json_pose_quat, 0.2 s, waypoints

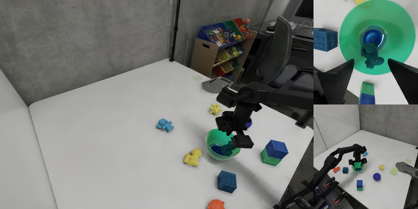R 485 -46 108, -7 3 -100, 71 -70 -8, 66. Camera 397 470 644, 57 -51 -65, -65 -76 3
{"arm": {"position": [0.485, -0.046, 0.108], "rotation": [0.030, -0.922, -0.385, 0.028], "gripper": 0.066}}

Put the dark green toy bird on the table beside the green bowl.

{"arm": {"position": [0.485, -0.046, 0.096], "rotation": [0.034, -0.923, -0.382, 0.030], "gripper": 0.062}}
